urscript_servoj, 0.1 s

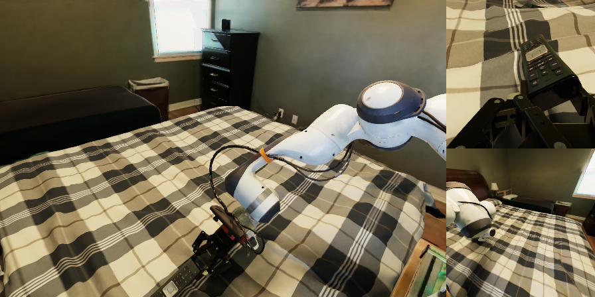R joints -28 72 47 -111 61 155 24, 502 359 67, 1 92 -39, 100 -1 1, 47. Camera 180 543 713, 65 -56 -52, -63 -78 5
servoj([-0.4901, 1.2498, 0.8214, -1.9447, 1.0600, 2.6976, 0.4115])
rq_move(116)

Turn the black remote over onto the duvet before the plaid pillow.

servoj([-0.4165, 1.2401, 0.7646, -1.9163, 1.0516, 2.7435, 0.4483])
rq_move(237)
